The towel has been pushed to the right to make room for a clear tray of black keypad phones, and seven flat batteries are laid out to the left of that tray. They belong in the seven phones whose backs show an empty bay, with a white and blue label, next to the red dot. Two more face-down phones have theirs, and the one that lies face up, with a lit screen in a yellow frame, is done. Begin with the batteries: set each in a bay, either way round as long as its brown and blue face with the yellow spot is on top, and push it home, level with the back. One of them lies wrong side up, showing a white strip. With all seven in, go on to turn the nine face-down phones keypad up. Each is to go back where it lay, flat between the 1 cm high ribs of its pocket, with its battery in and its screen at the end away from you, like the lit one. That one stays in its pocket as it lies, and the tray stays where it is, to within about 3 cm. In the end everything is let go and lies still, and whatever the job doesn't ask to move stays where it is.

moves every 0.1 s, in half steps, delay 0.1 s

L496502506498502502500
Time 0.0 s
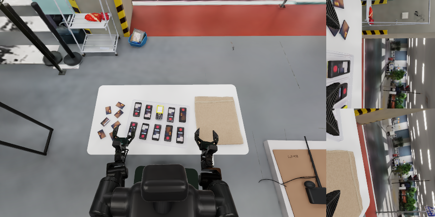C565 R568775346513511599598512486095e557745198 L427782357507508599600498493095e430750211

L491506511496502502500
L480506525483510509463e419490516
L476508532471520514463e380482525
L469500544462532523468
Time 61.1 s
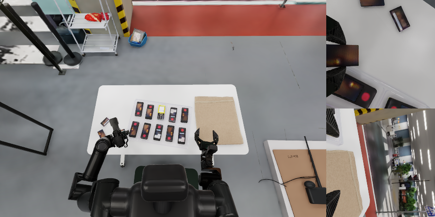C565 R568775346513511599598512486095e557745198 L427794340488591540596500529044e394741246

L643492512502540500490
L649496513502540500490
L647502513502538500504
L649504513502536498500e553506572
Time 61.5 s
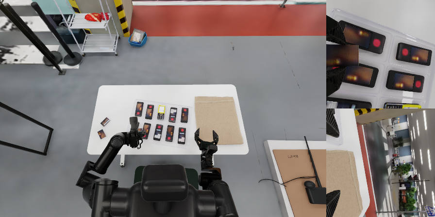C565 R568775346513511599598512486095e557745198 L457795341500591542600500500044e402743258

L635510512502530500490e551502568
L622514511502528502490
L586518506502520500504
L550520508502510498500
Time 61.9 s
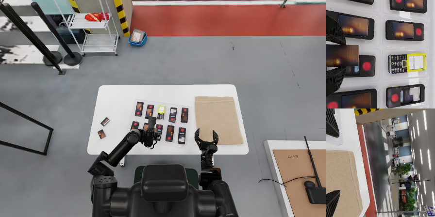C565 R568775346513511599598512486095e557745198 L482798342508590542598500481044e412744268

L516514505500504500490
L504502502
L500496504502500500504
L500498504
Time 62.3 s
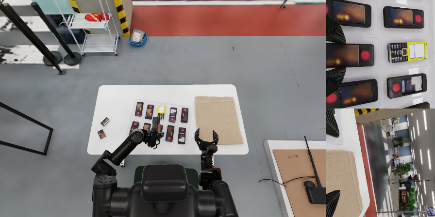C565 R568775346513511599598512486095e557745198 L484801342509590542598500479044e414745270

L500498502500500500490
hold
L498498504502500500504
L498498504
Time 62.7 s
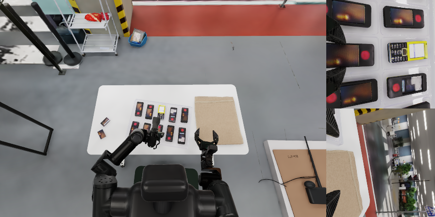C565 R568775346513511599598512486095e557745198 L484800343509590542598500479044e414745270

L498498500500500500490
hold
L498500502500500500504
hold
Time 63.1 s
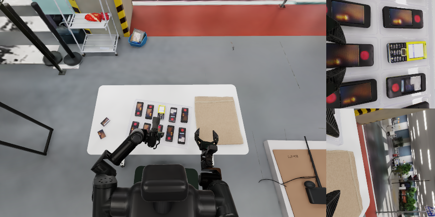C565 R568775346513511599598512486095e557745198 L484800343509590542598500479044e414745270

L498508498500500500490
L498516496
L500522494500500502504
L500524494
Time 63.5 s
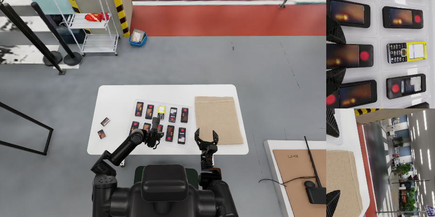C565 R568775346513511599598512486095e557745198 L483802343509590543598501479044e414745269

L502518494498500500490
L502512494
L502506496498500500514
L502504496498500500510
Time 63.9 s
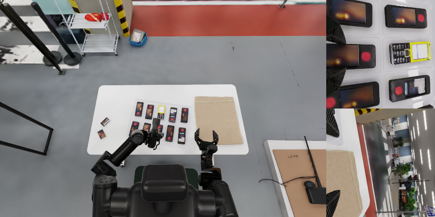C565 R568775346513511599598512486095e557745198 L483805342508590542598500479045e414745269

L502504498500500498507
L502502498
L500502496
hold
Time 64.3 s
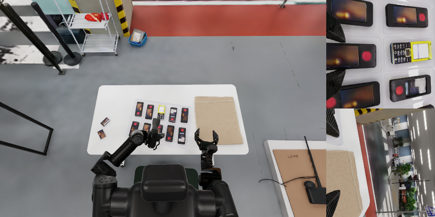C565 R568775346513511599598512486095e557745198 L483805342509590542598500479052e414745269

hold
L502486498
L502472500
L498468496
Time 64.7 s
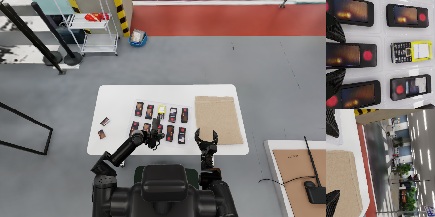C565 R568775346513511599598512486095e557745198 L484803341509591541598500479052e414745269

L499468492
L499482492500500500466e485490507
L498494498500500500466e487490511
L496506504502500502474
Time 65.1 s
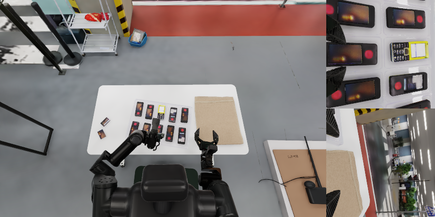C565 R568775346513511599598512486095e557745198 L483799340509590542598500480028e412744269

L500514502502500500490
L500522500
L496528498
L496524498
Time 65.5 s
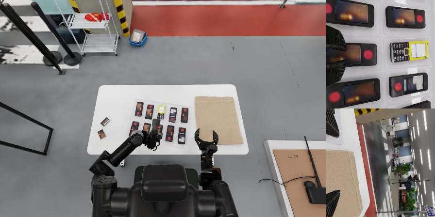C565 R568775346513511599598512486095e557745198 L484802340510590543598499479019e412744269

L496518498
L498512498e494494506
L496512496e494494506
L496506500
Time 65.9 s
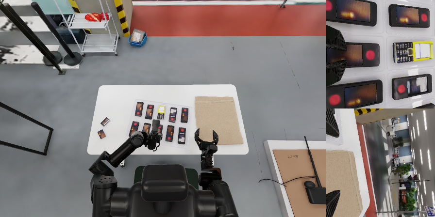C565 R568775346513511599598512486095e557745198 L484804340510590543598499480019e411744269

L496506498
L496506498
L496506498
L496506498
L496506498
L496506498
L496506498
L490490499
L484474499
L452458504502494502539
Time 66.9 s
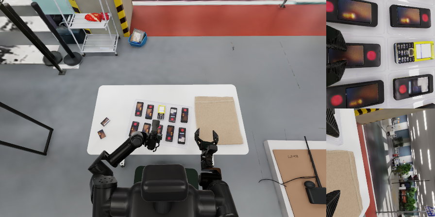C565 R568775346513511599598512486095e557745198 L482803339509591541598500480019e408742268

L421450510504490502539
L385462510506484502530
L367472506508478503512
L358486502510474503500e404448443
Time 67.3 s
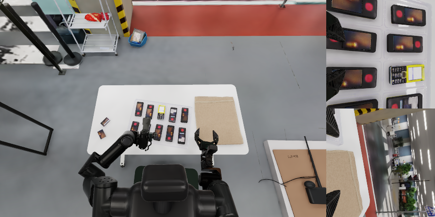C565 R568775346513511599598512486095e557745198 L462794341503589546600501491056e396737263

L359492502510472503500e410440441
L354498499510472505500
L356500500510470505500
L356506498510468505500
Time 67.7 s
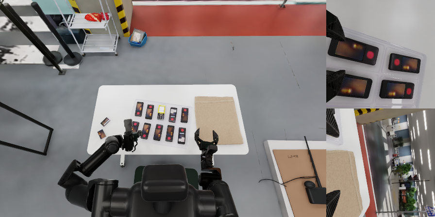C565 R568775346513511599598512486095e557745198 L434793342492585552599501512057e380726251

L358506498510468505500
L358510496508470505500
L358512498508470505500
L356516496508472505500
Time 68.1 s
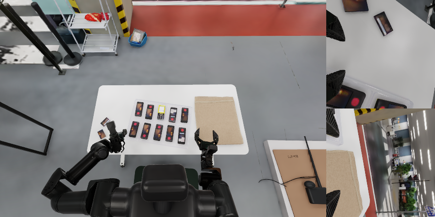C565 R568775346513511599598512486095e557745198 L406794343479581555594501535057e372715242

L358518496508474505500
L370524495506478504500
L386528496504480504500
L424530496502486502500
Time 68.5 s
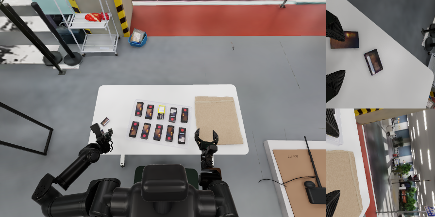C565 R568775346513511599598512486095e557745198 L380798343468577555587500550057e369709238

L458530501502492500500
L482518501
L494504502
L500498504
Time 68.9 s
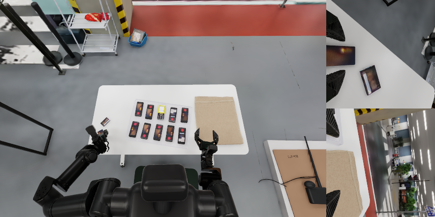C565 R568775346513511599598512486095e557745198 L375802342466577554585500553057e370710237

L500498504
L500498504
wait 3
L498512502
L498524502
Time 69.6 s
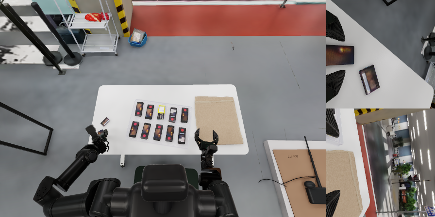C565 R568775346513511599598512486095e557745198 L374802343466576555585500553057e370712237

L500532500
L500532500
L500524500
L500514500
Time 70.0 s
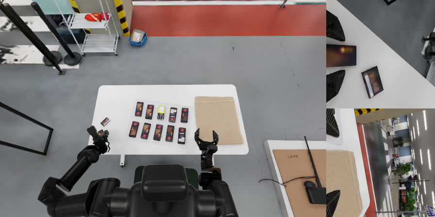C565 R568775346513511599598512486095e557745198 L374808343466577554585500553057e372715237

L502506500500502500493
L502502500500502500493
L500502498500500502481
L498502498500500502484
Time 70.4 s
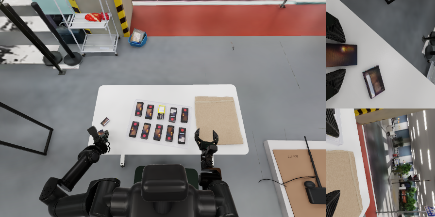C565 R568775346513511599598512486095e557745198 L374809344466576555585500552048e372716237

L502502498498500500489
L504504496498500498493
L502504496498500500493
L500504496500500500494
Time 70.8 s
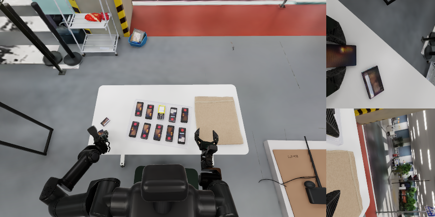C565 R568775346513511599598512486095e557745198 L374808344466576555585500553043e372716237

L500504496500500500504
L500504496498500500490
L500504496
L502504496498500500504
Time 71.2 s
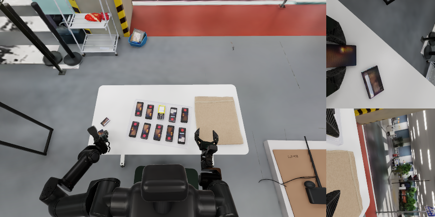C565 R568775346513511599598512486095e557745198 L374808344466576555585500553043e372716237

L500504496
L500504496
L506486498
L512468499
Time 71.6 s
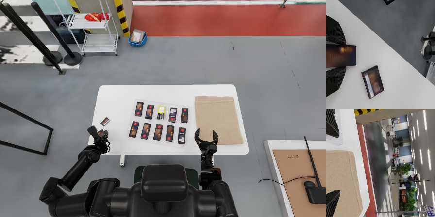C565 R568775346513511599598512486095e557745198 L374808343466577554585500553043e372716237

L547446515502504500490
L576432532504506500490
L613438544504512498504
L631450552504514498500
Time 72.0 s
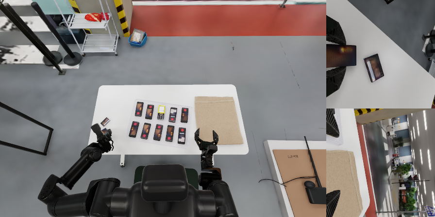C565 R568775346513511599598512486095e557745198 L388799346468578554587502549043e374718240

L642462554506518498500
L644468557506520498500
L645476553504522498500
L644478555504522496500
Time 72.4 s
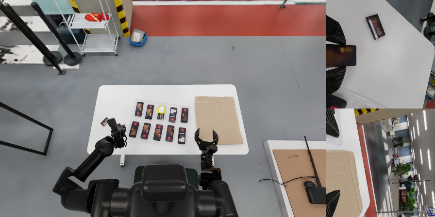C565 R568775346513511599598512486095e557745198 L417795354476577559593502536043e383729250

L640482554504524498500
L638486554504524498500
L639488552504524498500
L639490550504524498500
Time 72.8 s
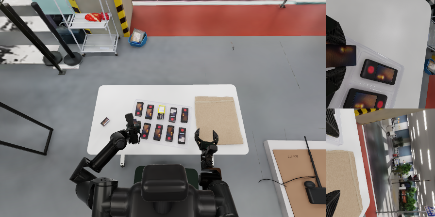C565 R568775346513511599598512486095e557745198 L446795363487577562598501519043e396737262

L641490550504524498500
L639492550504524498500
L639492550502524500500
L639494548502522500500
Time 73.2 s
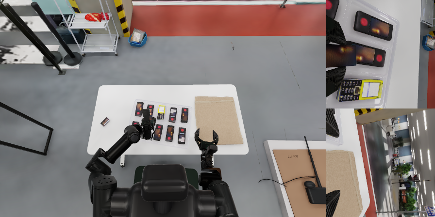C565 R568775346513511599598512486095e557745198 L474796371499577563600501500043e413740275

L641494550504520498500
L639500548502518500500
L625504543502514500500
L615504540504512498500
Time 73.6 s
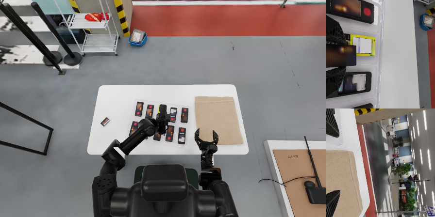C565 R568775346513511599598512486095e557745198 L502798379508577563599500487043e431738286

L576512530502506500500
L547512521502502500500
L517504515e513484517
L503496508e497488512
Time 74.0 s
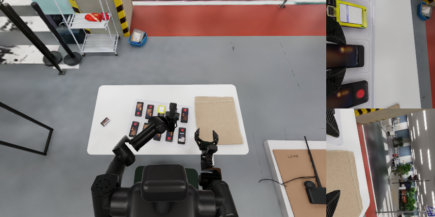C565 R568775346513511599598512486095e557745198 L515801382512577563599499483043e442735291

L491492511
L493494510
L495494510
L495492510
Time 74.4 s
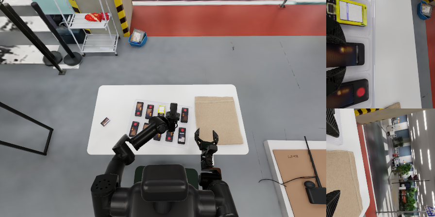C565 R568775346513511599598512486095e557745198 L514801382511576563599500483043e442734292

L498494506
L498496504
L498496504
L500498502
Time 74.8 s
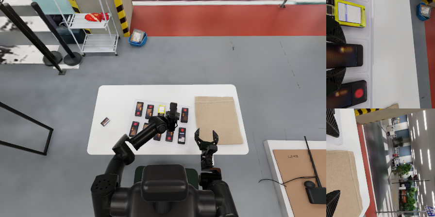C565 R568775346513511599598512486095e557745198 L514801383511576564599500484043e442734292

hold
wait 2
L504508506
L503516514500502500500
L501522510
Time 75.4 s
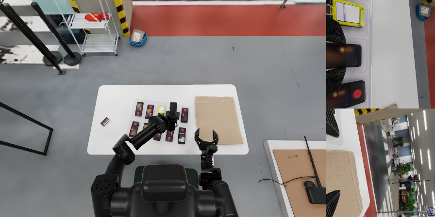C565 R568775346513511599598512486095e557745198 L514802385511576564599500483043e443733292

L500522506
L502518500e501488510
L500512500e497488512
L494506504500502504514
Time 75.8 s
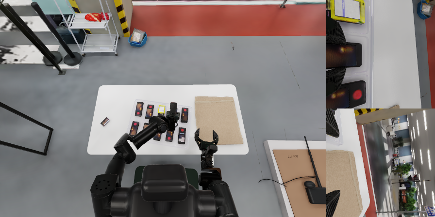C565 R568775346513511599598512486095e557745198 L515805385512576564599500483043e444732293

L496506500500500502510
L498504498500500500507
L500504496
L498506496
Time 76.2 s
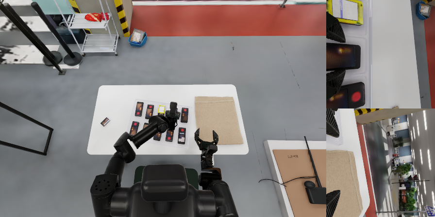C565 R568775346513511599598512486095e557745198 L514804386511576564599500483052e444731294

L498506496
L498506496
L498490498
L500474498
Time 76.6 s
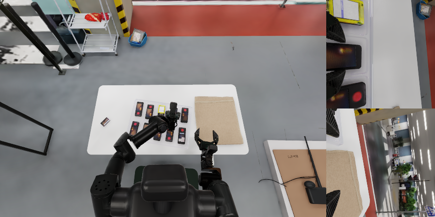C565 R568775346513511599598512486095e557745198 L514805385511576564598500483052e443732294

L500466494
L499466488
L497480490500500500466
L498494496500500500466e487490509
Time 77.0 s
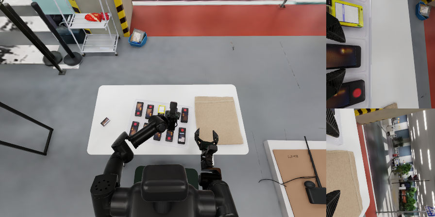C565 R568775346513511599598512486095e557745198 L514799383511576564598500483044e440731294

L500506500500500500474e493488510
L498512506502502502490
L498520504
L500520502
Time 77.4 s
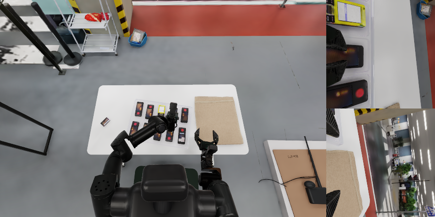C565 R568775346513511599598512486095e557745198 L514802383511576564598500482019e440731295

L502518500
L500516498
L500514496
L500510496
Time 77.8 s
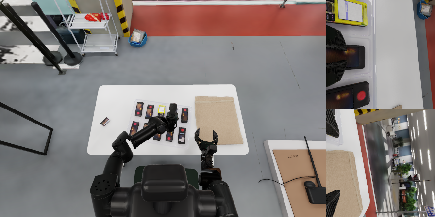C565 R568775346513511599598512486095e557745198 L514804383511576564598500482019e440731295

L498510494e496494506
L498508494e496492506
L498508494
L498508494
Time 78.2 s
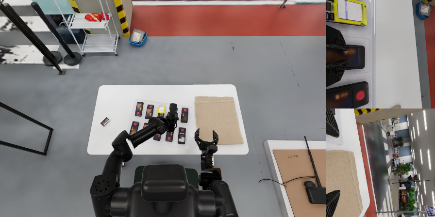C565 R568775346513511599598512486095e557745198 L514804383512576565598500483019e440730295

L498508494
L498508494
L498508494
L498508494
L492492493
L484476493
L448460494500502500539
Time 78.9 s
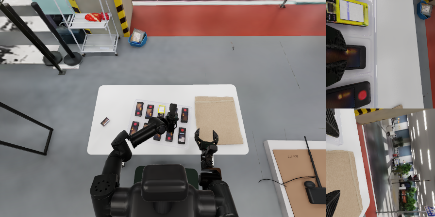C565 R568775346513511599598512486095e557745198 L512803382511577563598500482019e435730295

L418448496500504500539
L380460493500506502530
L366468488500508502512
L355480485498510502500
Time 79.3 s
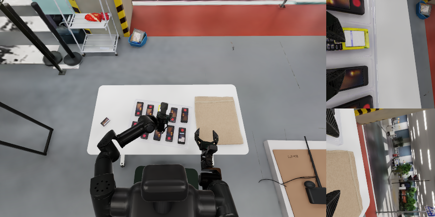C565 R568775346513511599598512486095e557745198 L492795379514577562597501477057e416726293

L357486486496512502500
L355490487496514504500
L355490487496514504500
L352490489498514506500
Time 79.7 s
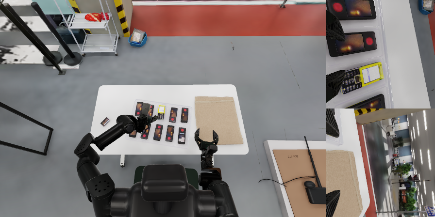C565 R568775346513511599598512486095e557745198 L464794375521580556594500466057e394718285

L352492489498516506500
L355496487496516506500
L353498487496516506500
L353500485496516504500
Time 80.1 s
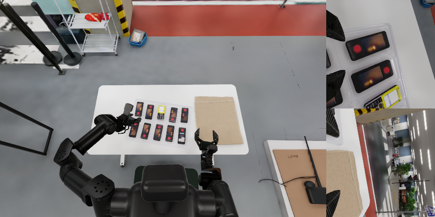C565 R568775346513511599598512486095e557745198 L437794371527582550588500453057e379707276

L349502485496514506500
L351504485496514506500
L355506485496512504500
L353510485496510504500
